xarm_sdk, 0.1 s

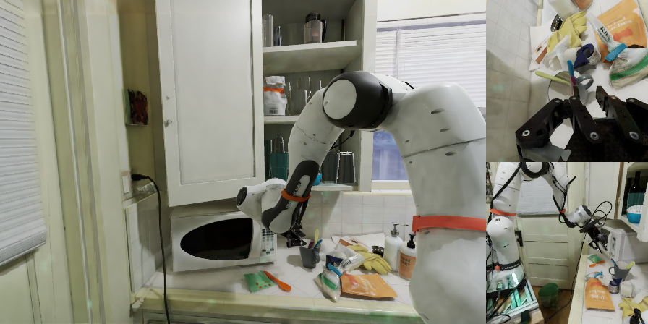R 537 -196 171, -4 -78 -62, -62 51 -60, 31. Camera -74 448 563, 85 -52 -9, -53 -85 -2
arm.set_servo_cartesian([536.7, -195.9, 170.5, -135.8, -30.2, -155.4])
arm.set_gripper_position(303)

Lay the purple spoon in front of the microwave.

arm.set_servo_cartesian([548.4, -209.0, 164.3, -134.5, -30.1, -155.0])
arm.set_gripper_position(310)
